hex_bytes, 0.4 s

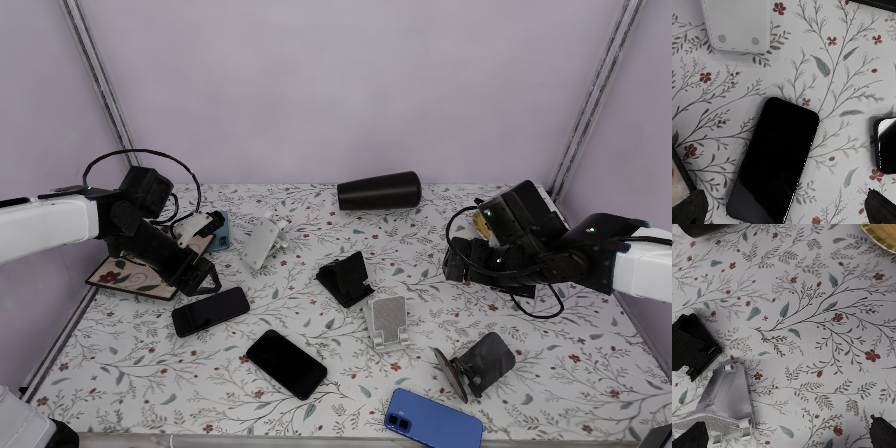R 225 497 460, -15 76 63, 96 25 -8, 95. L -262 550 505, 36 89 28, 74 -9 -67, 95. Camera 668, -1 65 76, 100 1 0

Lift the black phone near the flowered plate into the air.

8008008008008008000006F47A99547C0651A27000
